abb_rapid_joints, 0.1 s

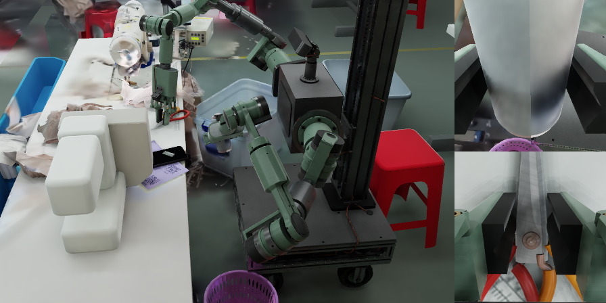R joints 38 87 -20 -49 133 83 9, 482 -3 17, 12 15 -98, 77 -64 0, 19. L joints -19 14 -30 -118 -142 72 7, 290 258 93, -1 -76 -65, -98 -11 14, 44. Camera 406 1498 892, -9 -82 -56, -99 11 0
T_ROB_R: MoveAbsJ [38.1,87.0,-19.7,-49.0,133.5,82.8,8.8], vmax, fine, tool0;
T_ROB_R: g_MoveTo 19.1;
T_ROB_L: MoveAbsJ [-19.2,13.7,-30.3,-117.8,-142.4,71.8,7.1], vmax, fine, tool0;
T_ROB_L: g_MoveTo 44.3;

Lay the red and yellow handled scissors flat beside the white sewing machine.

T_ROB_R: MoveAbsJ [38.8,86.8,-19.5,-49.1,133.8,83.5,8.9], vmax, fine, tool0;
T_ROB_R: g_MoveTo 0.0;
T_ROB_L: g_MoveTo 0.0;
